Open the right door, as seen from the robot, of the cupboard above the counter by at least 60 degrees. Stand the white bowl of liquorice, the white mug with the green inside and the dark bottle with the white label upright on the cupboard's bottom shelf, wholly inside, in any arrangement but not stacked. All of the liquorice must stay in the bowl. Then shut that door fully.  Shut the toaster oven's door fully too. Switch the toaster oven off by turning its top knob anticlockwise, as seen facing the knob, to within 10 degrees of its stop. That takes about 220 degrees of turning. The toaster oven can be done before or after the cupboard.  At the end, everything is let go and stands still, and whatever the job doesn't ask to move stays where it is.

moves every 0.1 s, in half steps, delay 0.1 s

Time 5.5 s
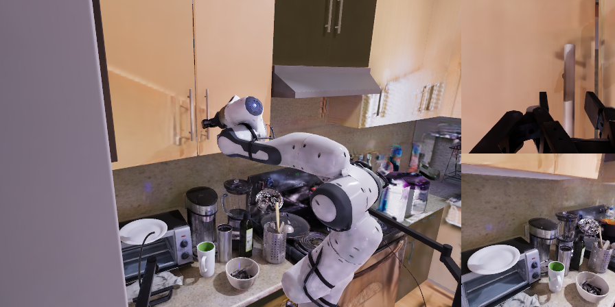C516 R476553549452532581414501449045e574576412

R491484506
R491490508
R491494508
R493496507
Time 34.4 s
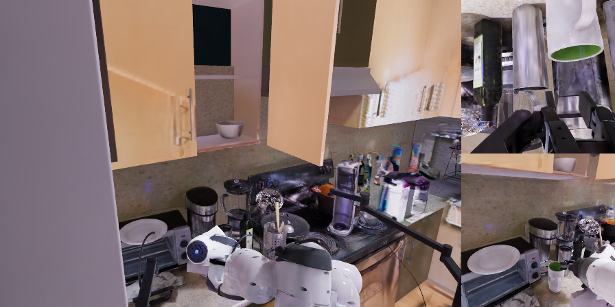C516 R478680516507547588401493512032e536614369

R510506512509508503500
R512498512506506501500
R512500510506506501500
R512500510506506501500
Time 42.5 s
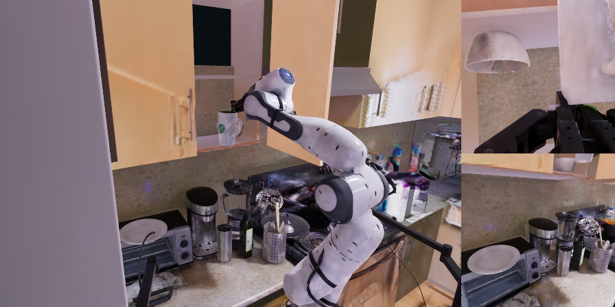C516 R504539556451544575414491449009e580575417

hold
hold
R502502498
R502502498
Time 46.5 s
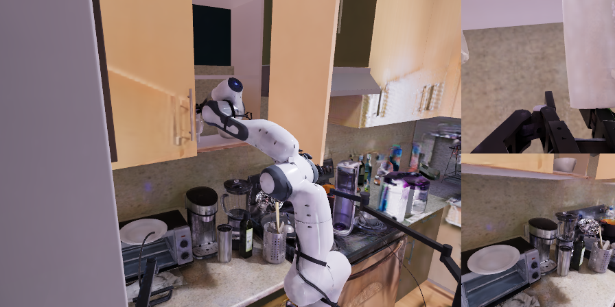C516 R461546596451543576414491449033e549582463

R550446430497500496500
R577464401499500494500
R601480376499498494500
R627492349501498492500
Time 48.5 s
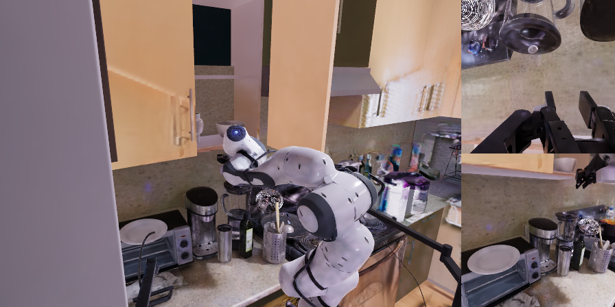C516 R503607556501558582400502500033e563579403

R561672454513530496500
R564668452517526495500
R566664451519524494500
R568660451521520494500
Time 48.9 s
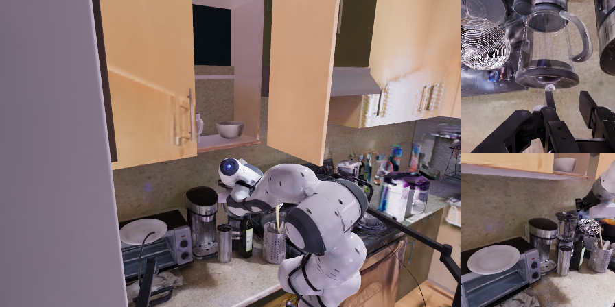C516 R507635551511555583401502511033e552584396

R571656453525520493500
R571648455525516493500
R570642459527516493500
R561624465526512495500
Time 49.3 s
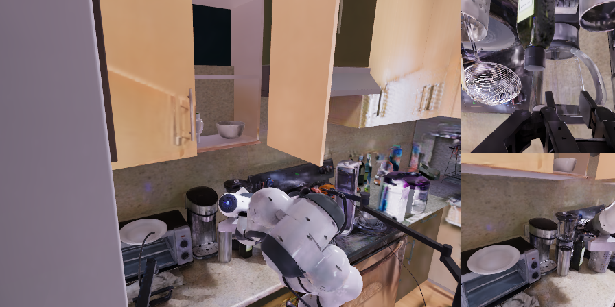C516 R510661544515550585401501517033e536594390

R550606473524510498500
R544558486520508496500
R538518497516508497500
R533490504514508498500
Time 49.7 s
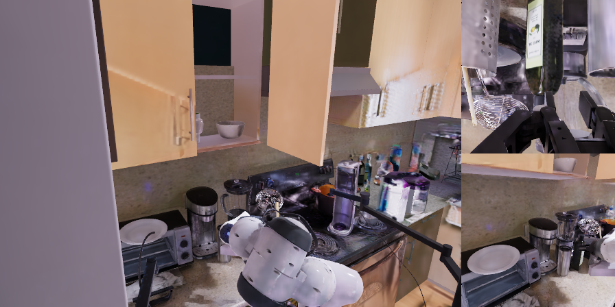C516 R513677540517544588402501519033e523606385

R528484507510506500500
R527486505508506501500
R527490505506504501500
R523492504506504499500
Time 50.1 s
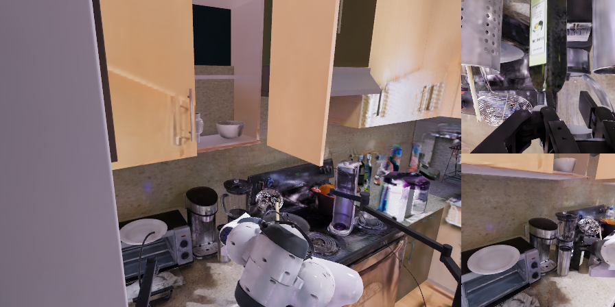C516 R514675541518542589402500520033e521610383

R517494503
R509496503
R502496502
hold
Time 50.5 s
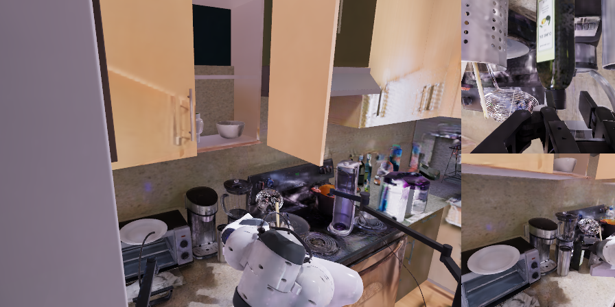C516 R517674541520540590402500522033e520612382

hold
hold
hold
hold
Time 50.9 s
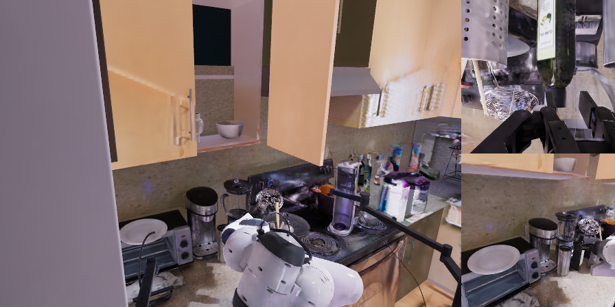C516 R517674541520539590402501522033e520613382

hold
hold
hold
hold
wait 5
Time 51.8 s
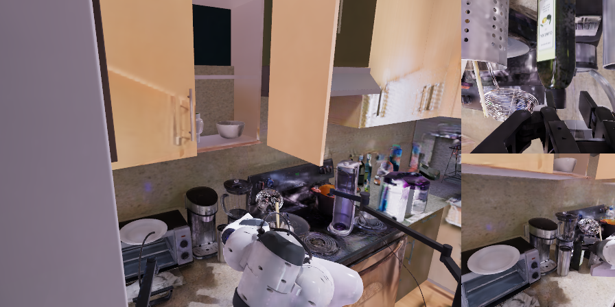C516 R517675541520540589402501522033e520612382

hold
hold
hold
hold
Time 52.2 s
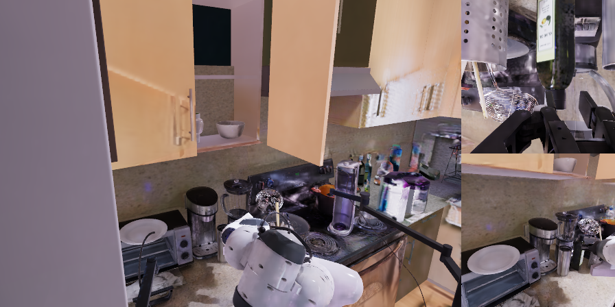C516 R516675541520541589402500521033e520612383

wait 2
R499500514502500500540
R499500531504500497540
R500508545504500497540
R504516556504500497540
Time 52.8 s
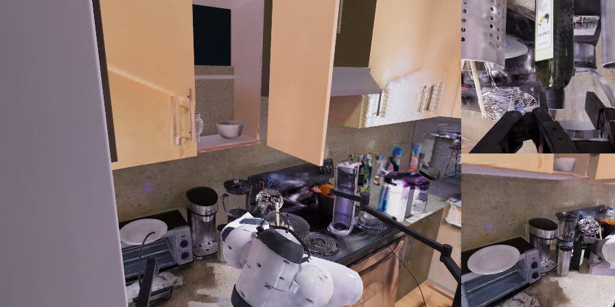C516 R516675544519541589402500521056e517612386

R507520562504498497532
R507522564505498495522
R510524565505500495512
R507526564507500495500
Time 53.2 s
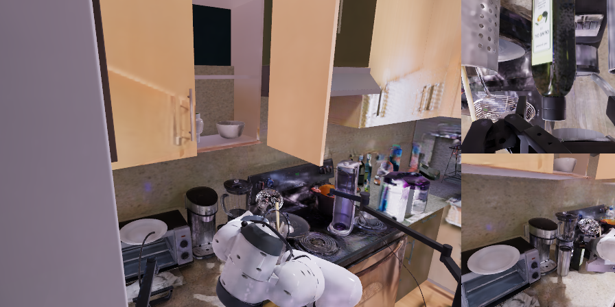C516 R518678552519542589402500520087e508615396

R507528564507500495500
R507528564505500495500
R511530563505500495500
R511532561506500497500e446572571
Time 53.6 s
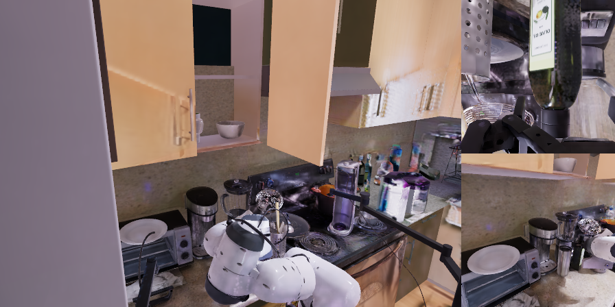C516 R519681561519541589402500520087e500620406

R521538557504500497500
R528544554502502500500
R525536536
R516526520
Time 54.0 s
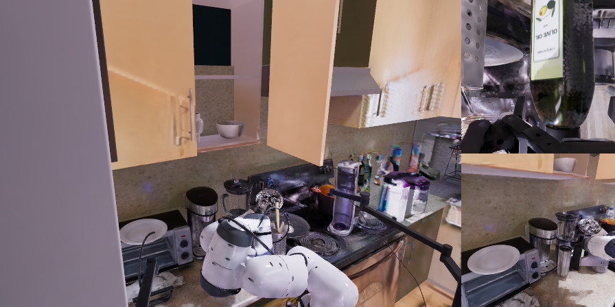C516 R522686570519542589402501520087e495624417

R503518508
R498514498
R497514496
R499514496
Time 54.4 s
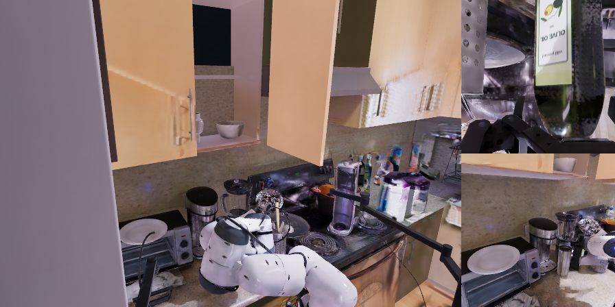C516 R523687571519542589402500520087e493626420

R501510496
R502506498
hold
hold
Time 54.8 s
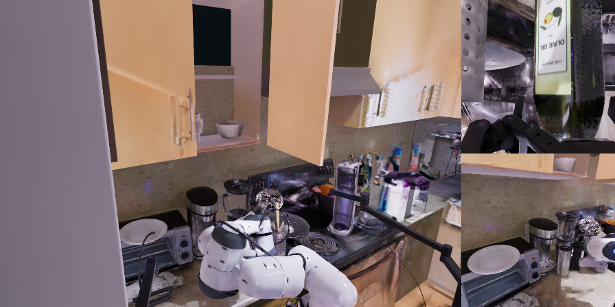C516 R523688571519541589402500521087e492629419

hold
hold
R499498496
hold
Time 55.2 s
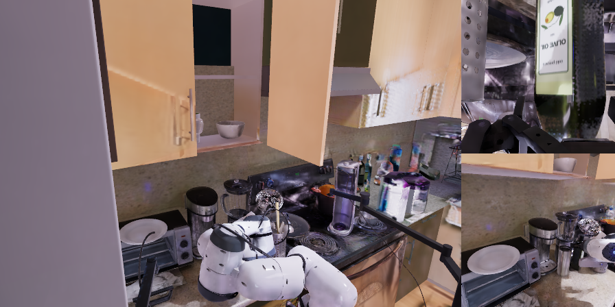C516 R523688571520540590402501521087e492631419

hold
hold
hold
hold
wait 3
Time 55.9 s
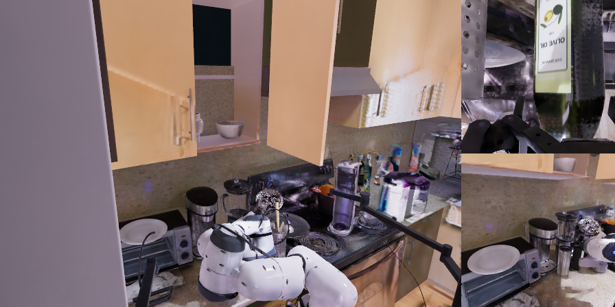C516 R523688571519540590402500521087e492631419

hold
hold
hold
hold
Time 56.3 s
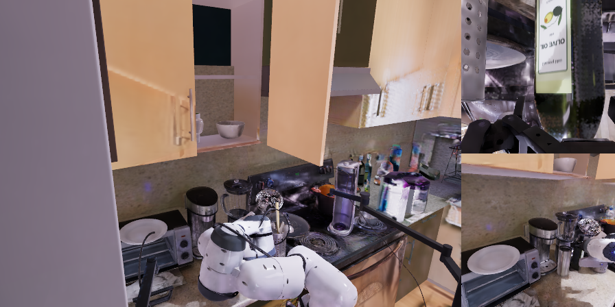C516 R523688570519541589402500521087e492630419

hold
hold
hold
R500500502500500498460
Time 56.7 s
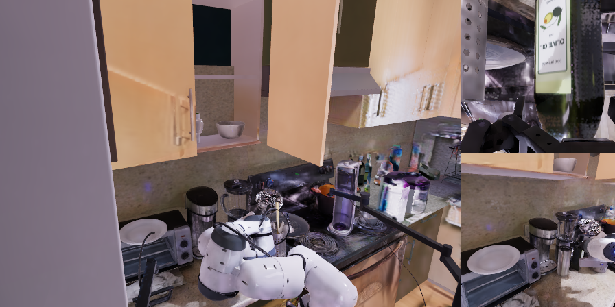C516 R523688570519541589402500521087e492630419

R500500502500500498460
R500500502500502498460
R500502502500502500460
R500502502500502500460
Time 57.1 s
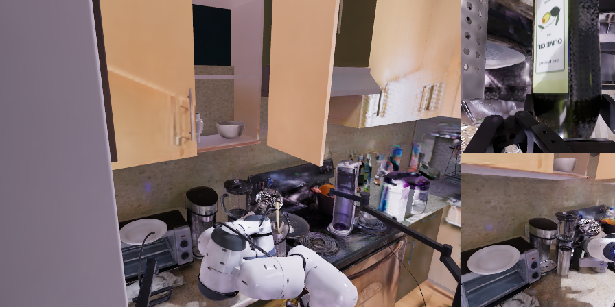C516 R523688570519541589402500521072e492630419

R500502502500500500460
R500502502500500500460
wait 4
R497478496500500502490
R492454491499500506490
R489414482499500506490
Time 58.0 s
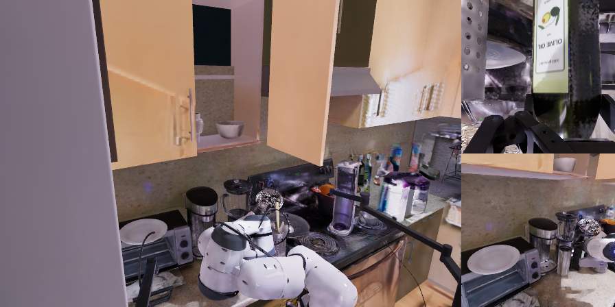C516 R523688570519541589402500521072e493628418

R483376473499500506490
R487344472499496506490
R495338470497494507490
R506330477497492507490
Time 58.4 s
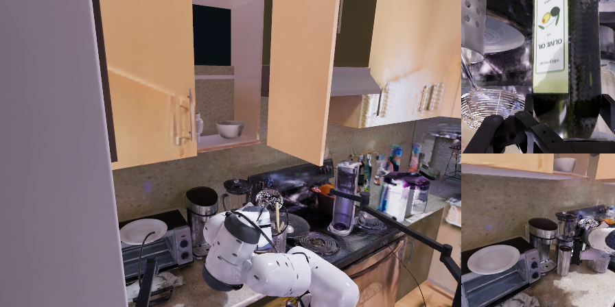C516 R521672568519540590402500521072e501615412

R513324483495488505490
R510314488497484505490
R503304491498480502490e696378458
R489294496500478502490e697404464
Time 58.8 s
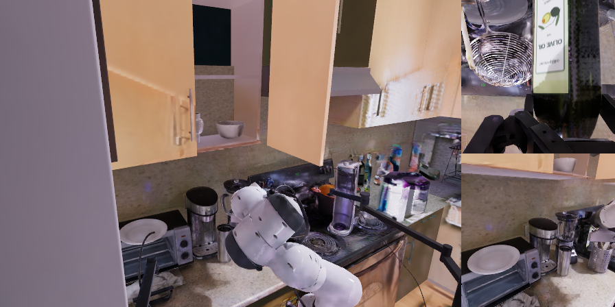C516 R525644564515541590401500517072e526593403

R477282498504474501490
R465268496507472503490
R460256493511470504490
R455248490511468504490
